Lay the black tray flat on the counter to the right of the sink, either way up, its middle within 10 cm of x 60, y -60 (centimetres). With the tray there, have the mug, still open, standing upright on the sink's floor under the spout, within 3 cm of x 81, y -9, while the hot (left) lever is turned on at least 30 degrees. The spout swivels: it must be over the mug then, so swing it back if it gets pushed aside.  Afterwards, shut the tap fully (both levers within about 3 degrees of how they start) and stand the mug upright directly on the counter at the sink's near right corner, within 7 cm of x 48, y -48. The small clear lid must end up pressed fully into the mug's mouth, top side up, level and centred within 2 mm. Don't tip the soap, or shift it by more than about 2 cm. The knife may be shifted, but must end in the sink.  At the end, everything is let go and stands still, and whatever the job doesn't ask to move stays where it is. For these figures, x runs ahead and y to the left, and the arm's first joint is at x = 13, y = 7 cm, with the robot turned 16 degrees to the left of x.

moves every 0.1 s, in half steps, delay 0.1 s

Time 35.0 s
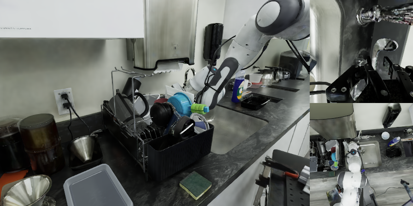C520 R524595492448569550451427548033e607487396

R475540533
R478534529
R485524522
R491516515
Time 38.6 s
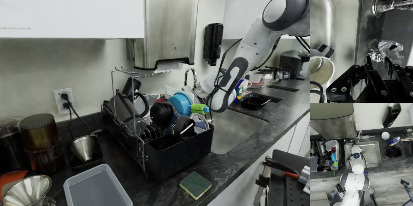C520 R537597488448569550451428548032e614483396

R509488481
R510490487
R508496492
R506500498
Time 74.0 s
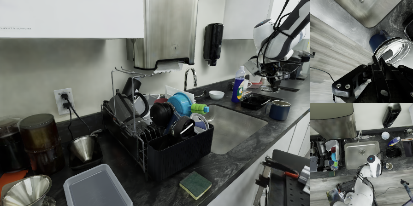C520 R659563458544589510518480596009e634441352

R610560553509538490491
R603560551507534491491
R583548545505526491491
R565538539504520494491
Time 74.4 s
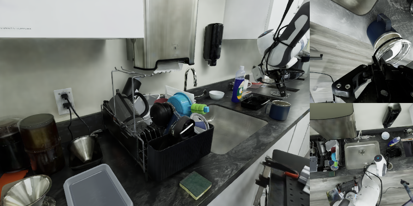C520 R675572463548587504535477591009e635446363

R540524531504514494491
R521512524503508497491
R512504517503506497491
R507500512504506498491
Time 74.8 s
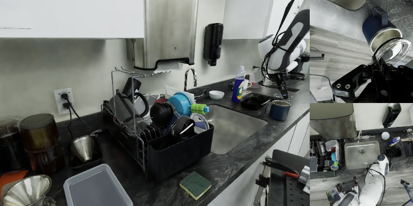C520 R680576466550587501539476589009e636450369

R507500510504506498491
R508502508504506498491
R507502506
R506504504
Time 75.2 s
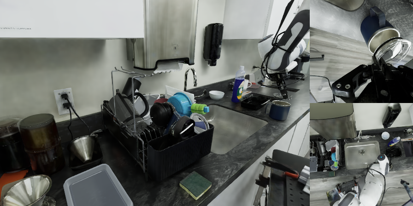C520 R680575466550587502540475588009e636450369

R503502503
hold
hold
hold
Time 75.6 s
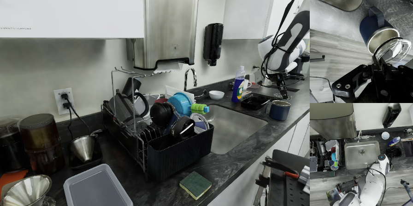C520 R681576467550587501542475587009e637450370

hold
hold
R502498499
hold
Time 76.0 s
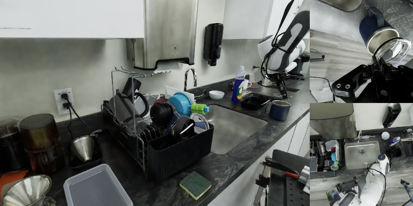C520 R681576467550586502541474587009e637450370

hold
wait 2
R499512498
R497526497
R497536497
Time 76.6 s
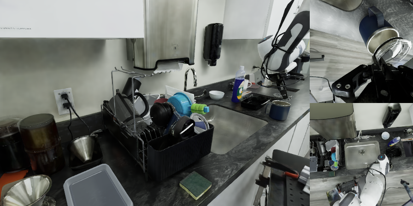C520 R681576467551586501541474588009e637451371

R495544498
R496542502
R496536506
R495524509
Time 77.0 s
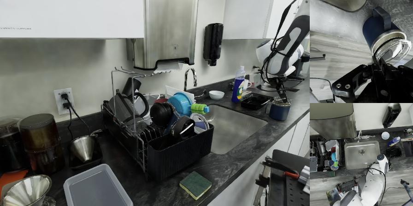C520 R681581466552586500542475588009e636452373

R496514511
R501508517503498503491
R503508523503498503491
R504512520
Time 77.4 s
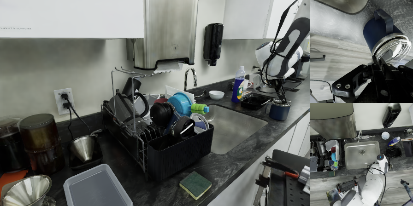C520 R681583466551586500542475588009e636453374

R505518515
R502518510
R501514508
R501510506
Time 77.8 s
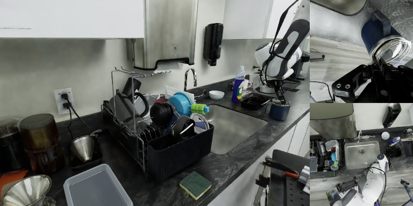C520 R681584468551586500541475588009e637454376

R501506506
R500504504
R500504504
R500504504503498503519
R499502503502498504519
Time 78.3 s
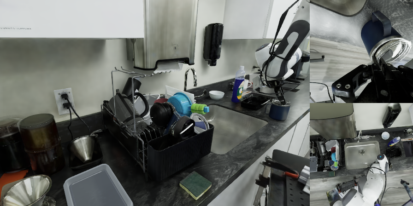C520 R681585468551586501541475588009e637455376

R500502500501500502519
R498502496498500501511
R494490496
R491480495
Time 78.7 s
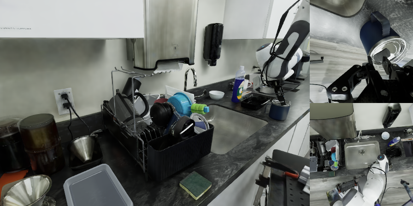C520 R681585469551586502541474587028e637455376

R487468495
R482456495
R481450491
R480450489
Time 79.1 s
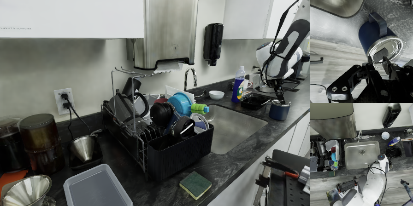C520 R681583470550586503541473587028e637454375

R484460483
R486472482
R489482481
R491486480
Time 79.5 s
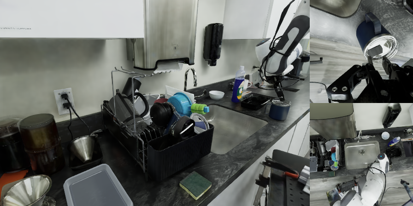C520 R680579471550586504541472587028e636453373

R491486480
R491486480
R490486482
R492490486
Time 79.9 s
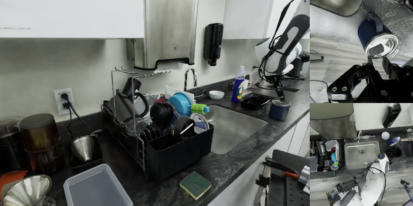C520 R679578470551586502541474587028e636452373

R496494491
R499498494
hold
hold
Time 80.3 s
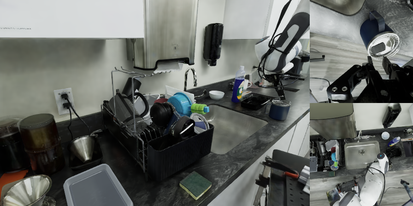C520 R678577468550586501541475588028e636451372

hold
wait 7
R511504515503500501493
R520504526503500501493
R529506537503500501487
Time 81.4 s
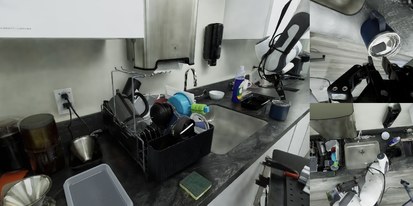C520 R679577468550586501541475588024e636451372

R535510550502498499493
R538516558500498500487
R540522561500498500493
R537526560500498500486
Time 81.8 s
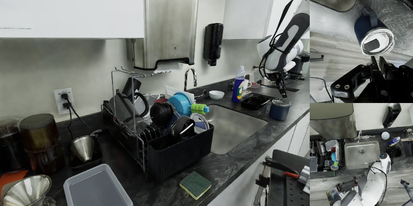C520 R683576472550586501542475587012e637453374

R535528557500498500490
R524540546500498500493
R516550537
R507556527
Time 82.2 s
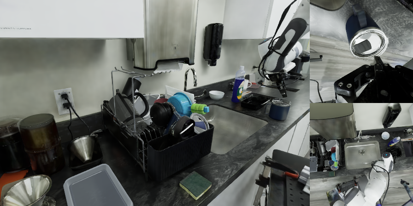C520 R688578477550586500542475588000e638457378

R503558523
R502550521
R502544519
R503536516
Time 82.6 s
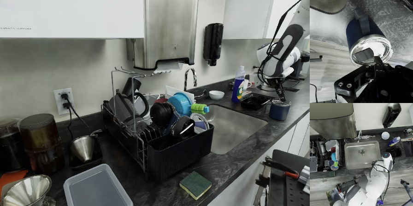C520 R688585477550587500541477588000e639460382

R503534516506502499500
R503526516506502499500
R500522515506502498500
R500522515
